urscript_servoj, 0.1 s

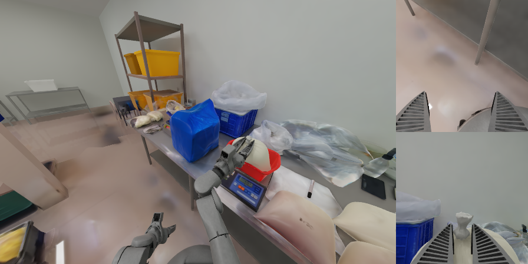R joints -63 23 -20 -99 -39 3 -63, 535 -241 285, 64 -73 24, -75 -66 0, 34. L joints 84 0 0 -113 0 48 0, 344 232 -226, 51 1 -86, 0 -100 -1, 119. Base. Camera 50 25 623, 86 1 -50, 1 -100 0
servoj([-1.0987, 0.4079, -0.3562, -1.7304, -0.6786, 0.0452, -1.1064]) # right
rq_move(183) # right
servoj([1.4689, 0.0002, 0.0000, -1.9775, 0.0081, 0.8438, 0.0013]) # left
rq_move(2) # left
set_base([0.000, 0.000, 0.0000])

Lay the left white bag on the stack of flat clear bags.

servoj([-1.0941, 0.4071, -0.3528, -1.7297, -0.6786, 0.0452, -1.1056]) # right
rq_move(180) # right
set_base([0.000, 0.000, 0.0005])
